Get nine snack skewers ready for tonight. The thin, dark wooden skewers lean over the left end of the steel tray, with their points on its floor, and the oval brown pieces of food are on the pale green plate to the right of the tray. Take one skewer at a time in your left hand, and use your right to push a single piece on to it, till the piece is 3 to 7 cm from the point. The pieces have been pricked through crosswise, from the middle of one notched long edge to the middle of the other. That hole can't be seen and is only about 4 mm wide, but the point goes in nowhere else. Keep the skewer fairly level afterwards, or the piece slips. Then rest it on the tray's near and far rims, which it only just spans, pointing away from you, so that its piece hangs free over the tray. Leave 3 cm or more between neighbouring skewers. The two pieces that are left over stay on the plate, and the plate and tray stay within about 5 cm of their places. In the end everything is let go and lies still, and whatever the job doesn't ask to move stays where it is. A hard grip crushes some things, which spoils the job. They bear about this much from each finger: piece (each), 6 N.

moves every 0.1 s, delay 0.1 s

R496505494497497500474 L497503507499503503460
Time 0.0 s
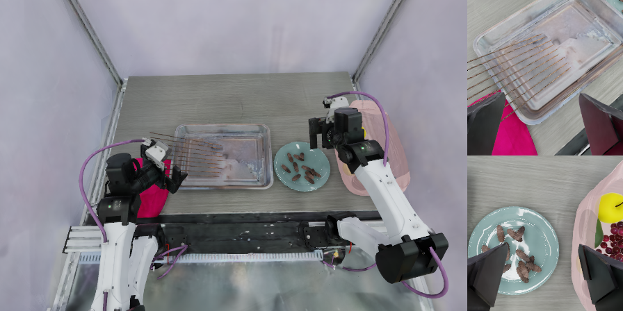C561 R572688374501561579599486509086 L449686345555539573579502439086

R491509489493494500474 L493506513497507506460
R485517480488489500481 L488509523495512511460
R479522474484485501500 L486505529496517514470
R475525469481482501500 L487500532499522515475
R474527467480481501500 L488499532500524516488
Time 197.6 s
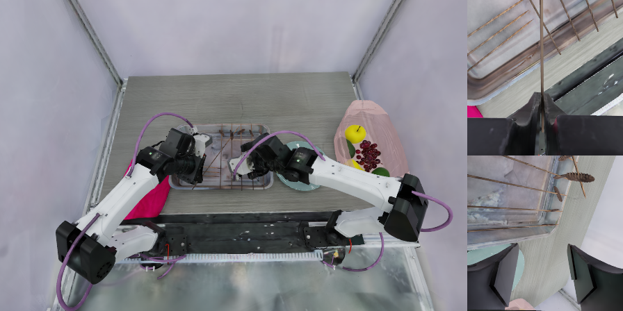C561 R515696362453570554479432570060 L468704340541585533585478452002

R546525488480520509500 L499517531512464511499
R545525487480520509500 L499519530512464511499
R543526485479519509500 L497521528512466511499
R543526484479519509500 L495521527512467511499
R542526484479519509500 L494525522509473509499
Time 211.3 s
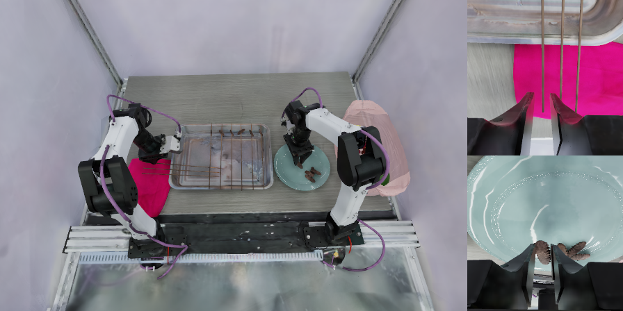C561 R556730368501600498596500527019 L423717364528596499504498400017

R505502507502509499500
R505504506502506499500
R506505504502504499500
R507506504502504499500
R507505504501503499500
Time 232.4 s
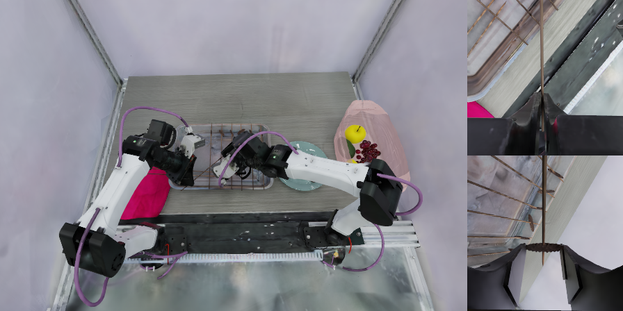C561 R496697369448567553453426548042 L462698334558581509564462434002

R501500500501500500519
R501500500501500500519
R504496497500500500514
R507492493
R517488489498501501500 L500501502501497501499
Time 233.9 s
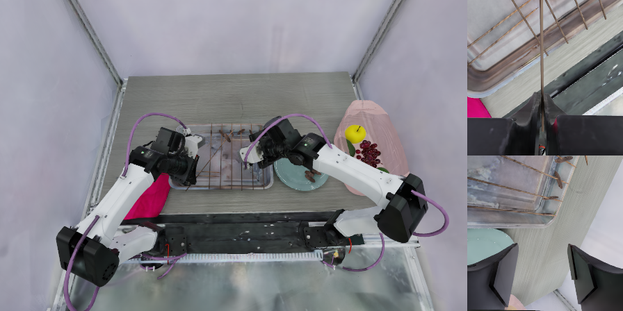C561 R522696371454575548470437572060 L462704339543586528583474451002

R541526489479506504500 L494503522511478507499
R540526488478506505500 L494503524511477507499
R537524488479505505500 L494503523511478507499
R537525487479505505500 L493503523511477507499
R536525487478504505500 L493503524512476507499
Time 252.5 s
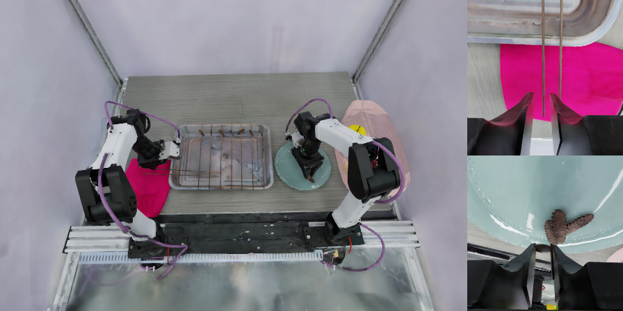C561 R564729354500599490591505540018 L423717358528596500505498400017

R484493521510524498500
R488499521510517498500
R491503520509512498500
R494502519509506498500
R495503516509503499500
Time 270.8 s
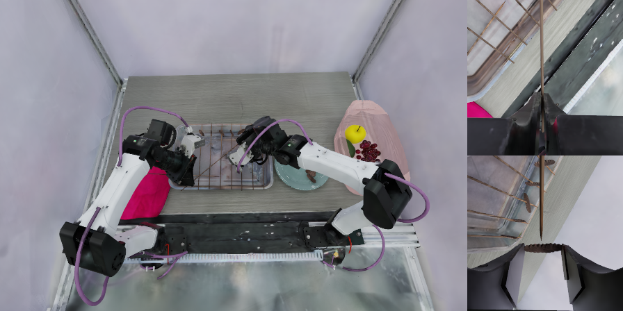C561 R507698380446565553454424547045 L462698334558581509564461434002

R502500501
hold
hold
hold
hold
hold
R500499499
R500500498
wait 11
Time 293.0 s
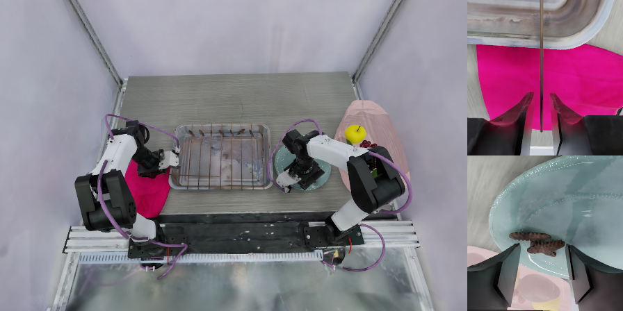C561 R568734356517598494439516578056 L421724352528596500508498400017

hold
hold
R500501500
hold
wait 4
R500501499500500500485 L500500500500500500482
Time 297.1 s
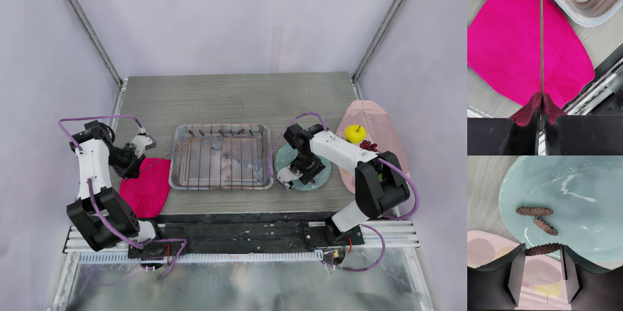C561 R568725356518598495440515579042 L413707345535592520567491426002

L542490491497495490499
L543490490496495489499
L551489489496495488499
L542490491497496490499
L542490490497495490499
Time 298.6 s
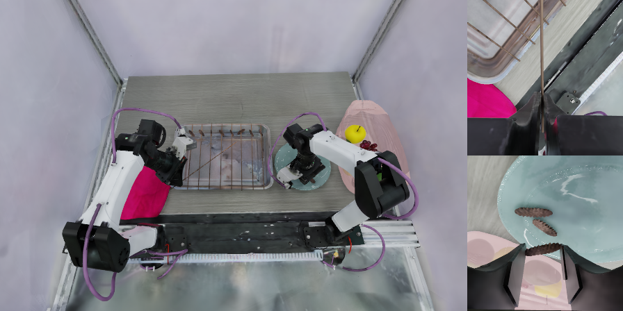C561 R568725357517598495440515579042 L453700335551586508565468432002

L523493501501497492499
L522492500501498493499
L520492501501498493499
L519492501501499493499
L519492501502499493499
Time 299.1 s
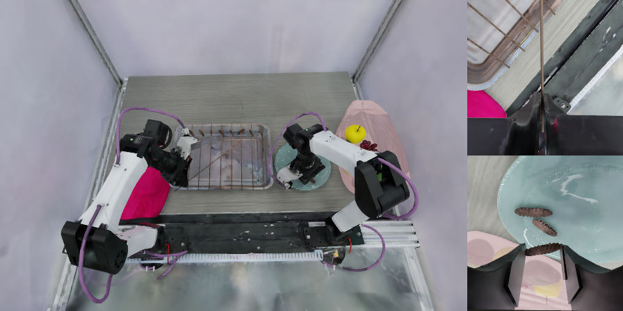C561 R568725357517598495440515579042 L457700334553584508566464434002

L518492502502499493499
L516492502502499493499
L513493502502499494499
L511494503503500494499
L510494503503500494499
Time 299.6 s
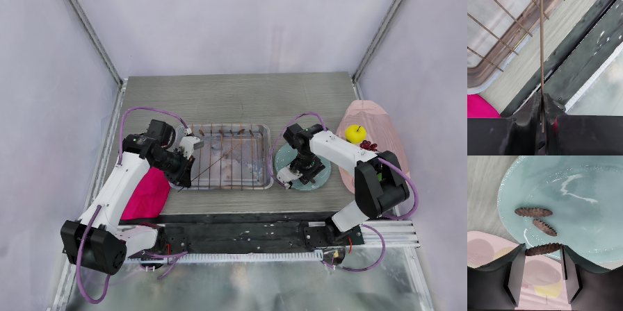C561 R568725357517598495440515579042 L460699334554584507566463435002

L510494503503500495499
L509494502503500495499
L508495502503501495499
L506496501502501496499
L503498501
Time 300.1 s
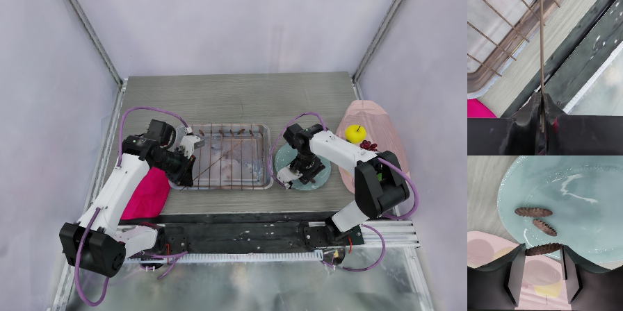C561 R568725357517598495440515579042 L462698334557582509565462434002

hold
hold
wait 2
R493494503503499504500
R485489507506499508500
R473480514510497514500
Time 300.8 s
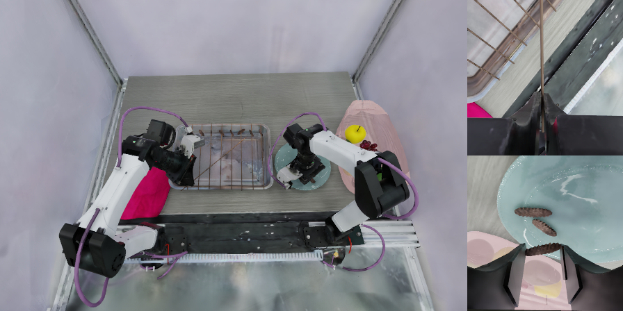C561 R567725357517598495440514579042 L462697334559580509564461434002

R465472519515497519500
R458467521518495523500
R456466521518495525500
R455469521518495525500
R453472523518495525500
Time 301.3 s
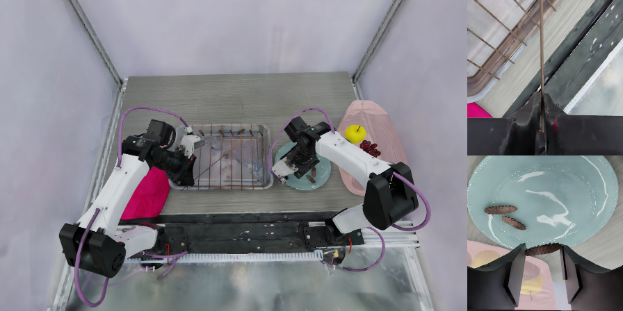C561 R557717362496599511437489577042 L462697334559580509564461434002

R451477524519495526500
R451480525519495527500
R451484524519495527500
R453489522518496527500
R452490520518496527500
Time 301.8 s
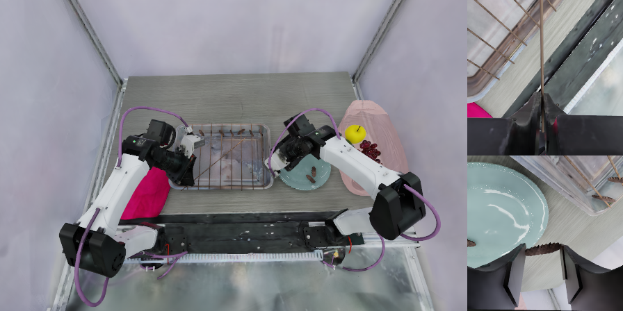C561 R542710371469591529439458567042 L462698334559580509564461434002

R452488520518496527500
R462487517515497523500
R465486514515498522500
R469488512514498520500
R470491508512498519500
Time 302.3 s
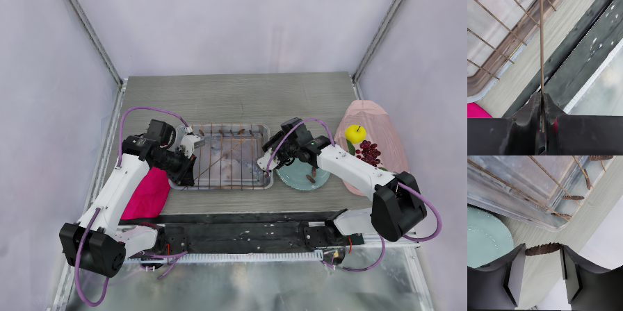C561 R529710376449576540448436556042 L462698334559580509564461434002

R473490507511498517500
R479489506509499514500
R482492505508499513500
R484495503506499511500
R484499502505499511500
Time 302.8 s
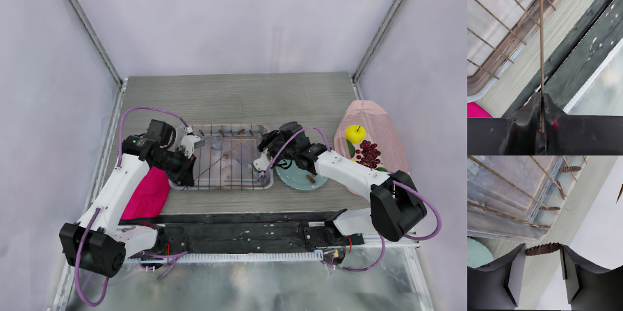C561 R523709379439565546456424548042 L462698334559581509564461434002

R484500501505499510500
R484500500505499510500
R487499500504500509500
R490498500503500508500
R494497500502500507500
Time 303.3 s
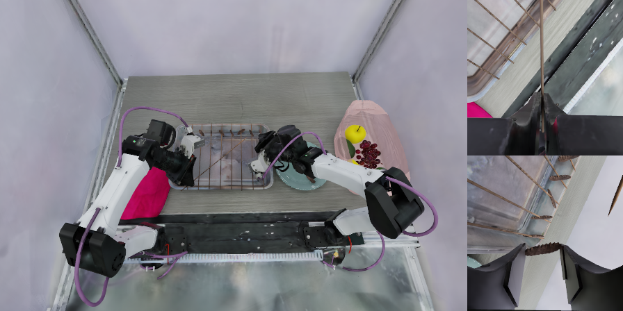C561 R519709379435559548460420544042 L462698334559581509564461434002

R496499498501500506500
R497501497500500505500
R498501497500500504500
R498500498500500503500
R497497500501500503500
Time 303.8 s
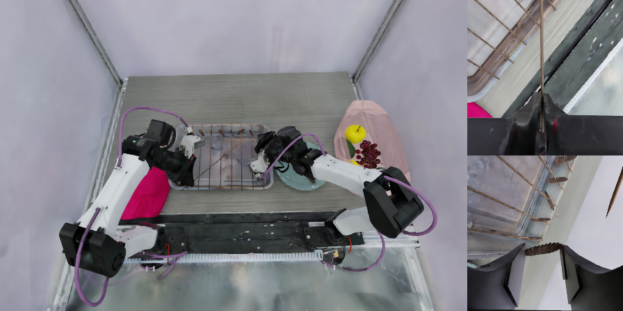C561 R518710379433557548462418544042 L462698334559581509564461434002

R498496500
R499498500
hold
hold
hold
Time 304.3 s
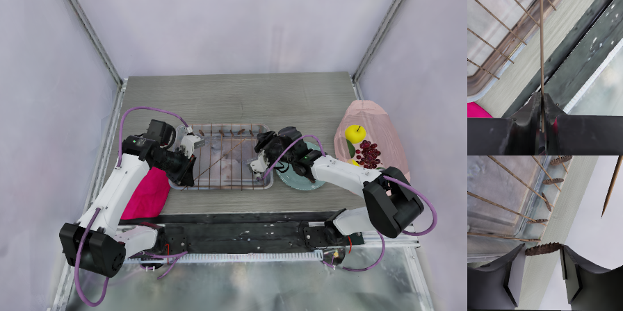C561 R517709379432554548465417543042 L462698334559581509564461434002

hold
R492489500501503499500
R483479502501505499500
R477468504502508498500
R476459511502511498500
R487469513501512498500
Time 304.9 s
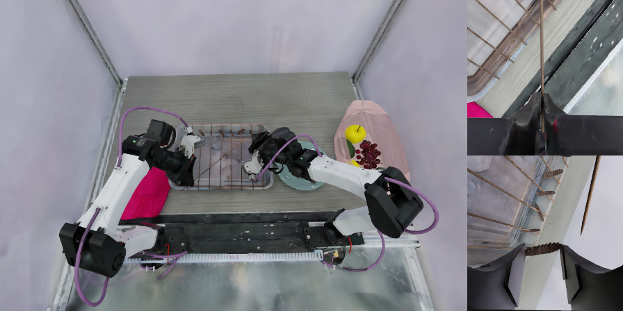C561 R510704377431553549465416542042 L462698334558581509564461434002

R497486511499510496500
R506501508498508495500
R507503507498506495500
R504499507499505497500
R502495507500504498500
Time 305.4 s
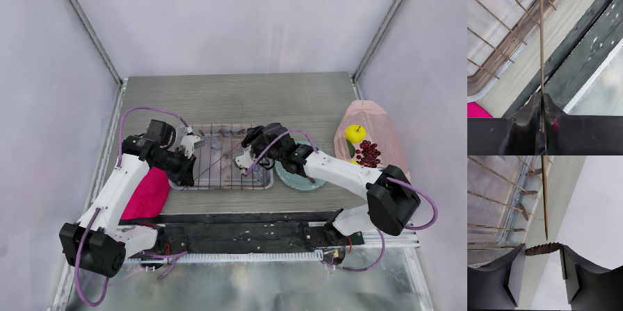C561 R508699379435554553466417544042 L462698334558581509564461434002

R501494507501503499500
R501494507501503499500
R500495506
R501497504
R501500502
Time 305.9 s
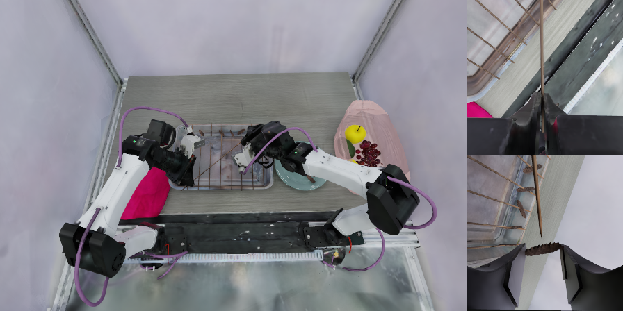C561 R508698380437554555467417544042 L462698334558581509564461434002

hold
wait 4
R499500499
R498500497500499500500
R497500496
R496500495500498500500
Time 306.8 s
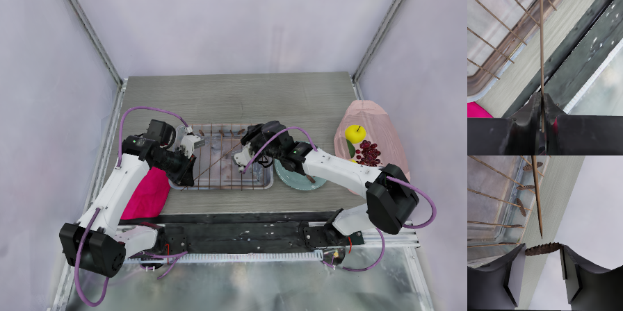C561 R508698380437555556467417544042 L462698334558581509564461434002

R495500495
R495500494500498500500
R495500494
R495500493500497500500
R495500493
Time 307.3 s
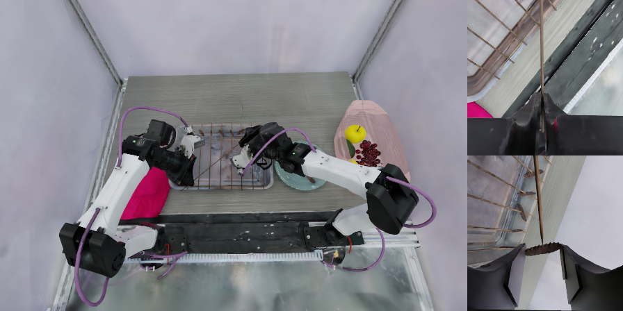C561 R506698378436555554466417544042 L462698334558581509564461434002

R494500492500497500500
R495500493
R493500492
R491499490500498501500
R489499489
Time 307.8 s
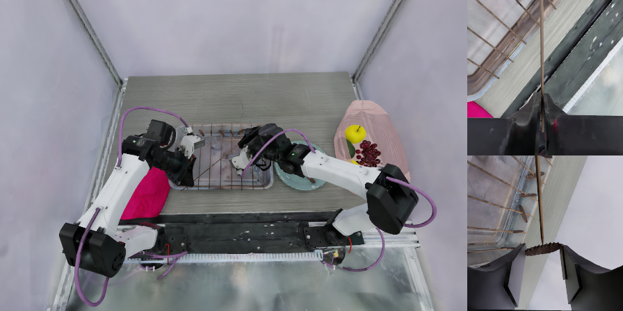C561 R506698378437555554465417544042 L462698334558581509564461434002

R487499487500499501500
R485498487 L501500502
R490498492 L501500502
R495498497
R495497498501503501500
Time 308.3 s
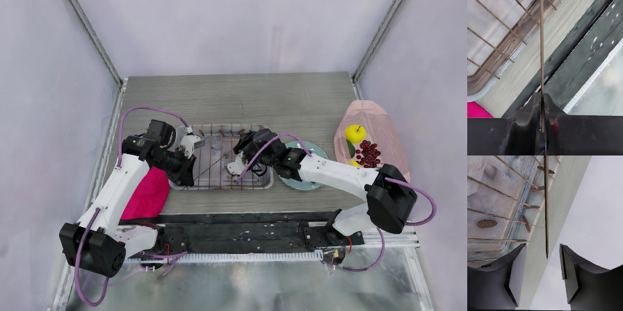C561 R501699373435556552464418544041 L462698334558581509564461434002

R494496497501503502500
R492496496
R492496496
R492495497
R492495497
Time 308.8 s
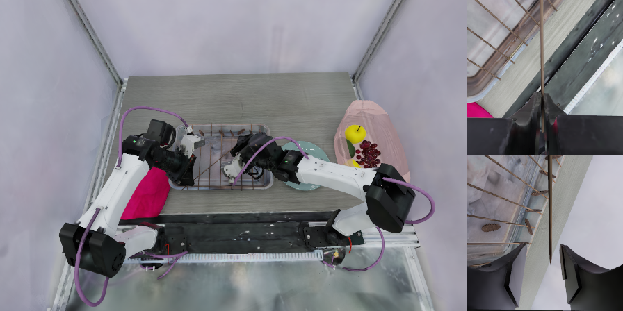C561 R499699371436556553464418544041 L462698334558581509564461433002

R492494497501502502500
R492495497501503501500
R492495496501503501500
R494496497
R498498499
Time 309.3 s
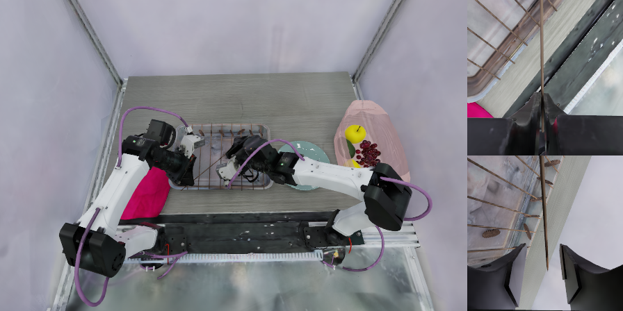C561 R496698368436556554465417544041 L462698334558581509564461433002

hold
R501499502
hold
hold
hold
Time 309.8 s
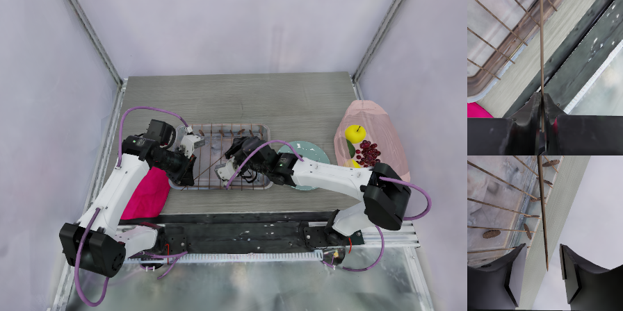C561 R496698368437555555466417545041 L462698334558581509564461433002

hold
hold
hold
hold
R506495495500500500520
R512490490500500500520
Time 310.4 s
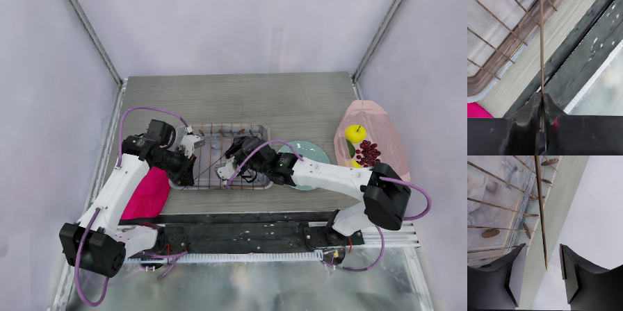C561 R496698369437555555466417545043 L462698334558581509564461433002

R525489487496501501515
R536487486493503502500
R546497491488506502500
R553514496482508500500
R546527497481507497500
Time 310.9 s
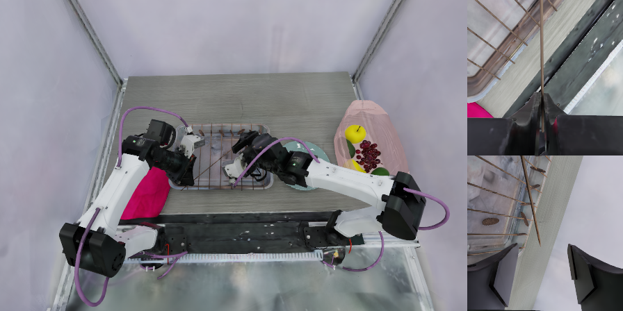C561 R504690367438554556472417549060 L462698334558581509564461433002

R545535495478506497500
R544535492476505498500
R540529492479504499500
R543527492478506500500
R540525490477505501500
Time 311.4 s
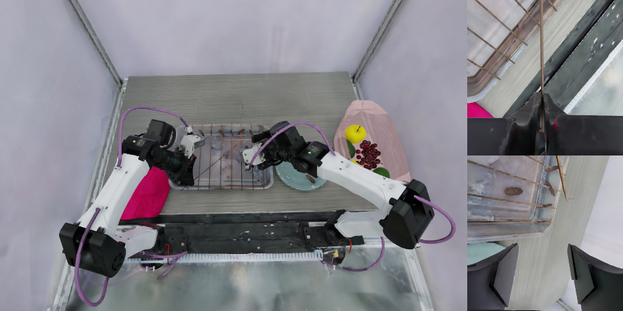C561 R520697371446567551479430568060 L462698334558581509564461433002

R535522490479504502500
R538519492479505502500
R536516492479504503500
R530513493481503504500
R532515495480503503500
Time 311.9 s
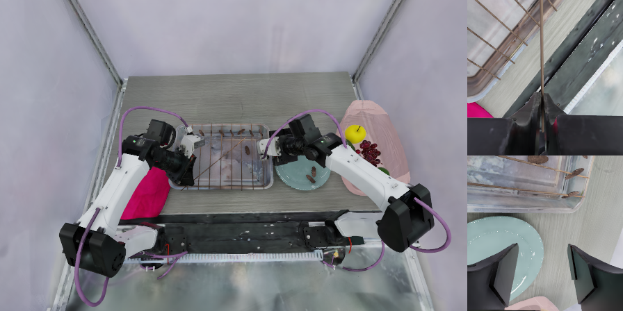C561 R536703372451577541489448584060 L462698334558581509564461433002

R532518492479502503500
R528517492480501503500
R532516492480502504500
R531516491479502504500
R527514491481501504500
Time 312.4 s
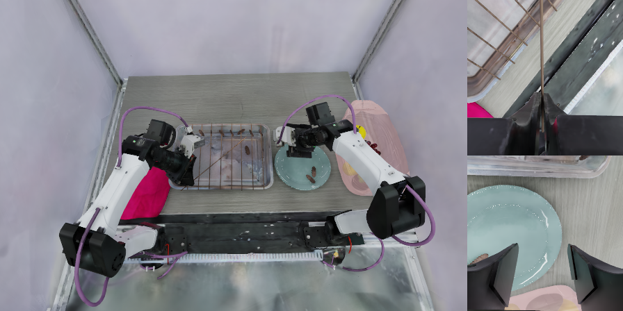C561 R550708375454583530500466594060 L462698334558581509564461433002

R527513491481502504500
R522512488483500505500
R520510488484501506500
R517509488485501505500
R509506487488499505500
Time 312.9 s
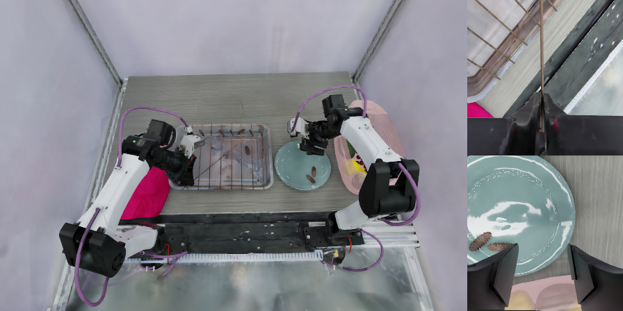C561 R563713377455588518509484598060 L462698334558581509564461433002

R505504488490498505500
R504504488491498506500
R505504489491499506500
R505504489492499506500
R504503489492499505500
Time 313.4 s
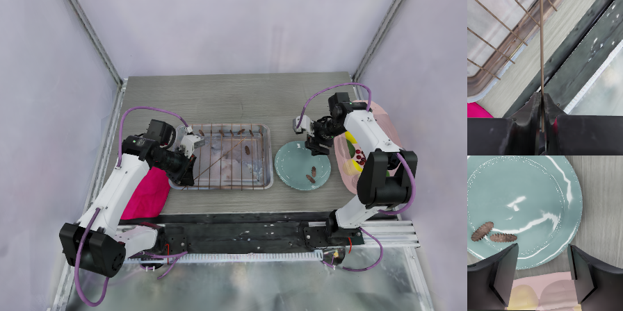C561 R568714377455589512511492599060 L462698334558581509564461433002

R503502489492499505500
R502502490493500505500
R500502489494499505500
R498502488494499505500
R496500488495498505500
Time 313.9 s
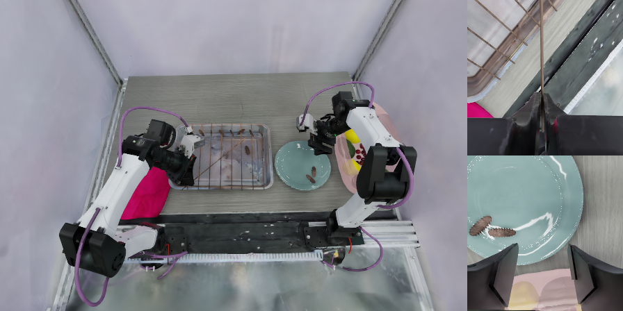C561 R570715377455589510513496599060 L462698334558581509564461433002

R496500489496498505500
R496500489496498505500
R496500490496498505500
R496500491497499505500
R496501493497499504500
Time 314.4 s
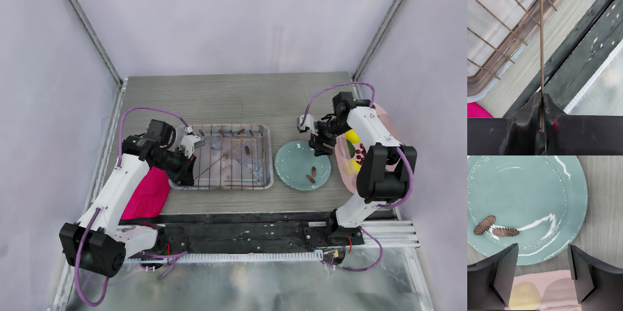C561 R570715376454588507512498599060 L462698334558581509564461433002

R497501495498499503500
R498501497
R500502498
hold
hold
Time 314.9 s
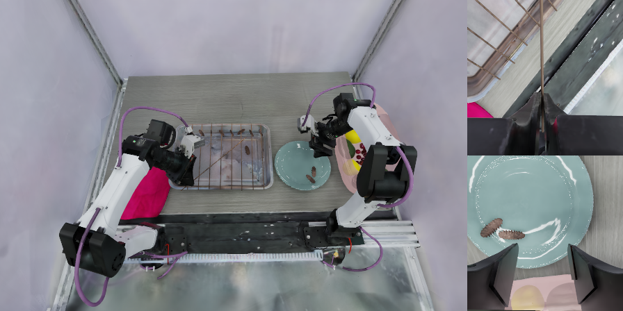C561 R569715375450587505511500599060 L462698334558581509564461433002

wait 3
R500503495500497496500
R500506490500493493500
R499509483500486488500
R499512475500481483500
R500512471500478480500
R503510470501477479500
